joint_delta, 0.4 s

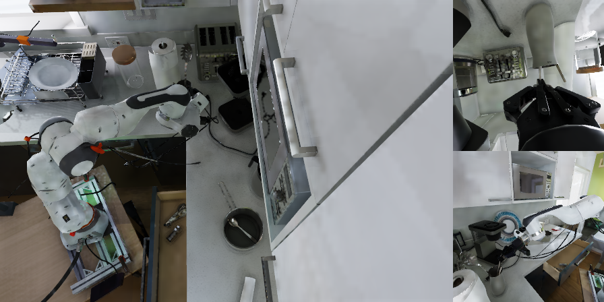R joints 6 14 2 -109 91 128 -110, 694 254 205, 40 85 -33, -87 47 16, 4. Camera 358 -620 1315, 25 39 -89, 85 -52 1

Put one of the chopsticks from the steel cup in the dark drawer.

R484438494516433476597496
